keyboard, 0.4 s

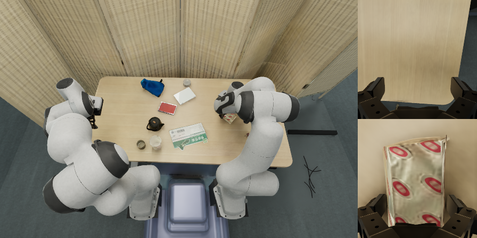R 320 1165 660, 0 100 0, 74 0 67, 78. L -472 916 483, 0 100 0, 3 0 -100, 85. Camera 1173, -1 88 47, 100 1 0

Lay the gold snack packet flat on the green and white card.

R> r10 x6
